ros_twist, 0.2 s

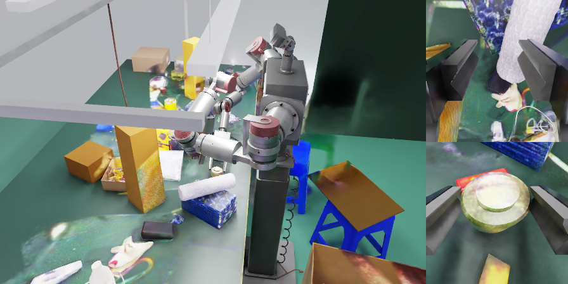R 225 30 60, 3 81 -58, 99 5 12, 58. L 284 218 262, 14 24 -96, -68 73 8, 36. Camera 62 1369 1151, 11 -82 -56, -99 -14 0

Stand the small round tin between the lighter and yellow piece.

right_twist: {linear: {x: 0.002, y: -0.007, z: -0.048}, angular: {x: 0.00, y: 0.00, z: 0.00}}
right_gripper: {position: 0.040}
left_twist: {linear: {x: 0.000, y: 0.000, z: 0.000}, angular: {x: 0.00, y: 0.00, z: 0.00}}
left_gripper: {position: 0.036}
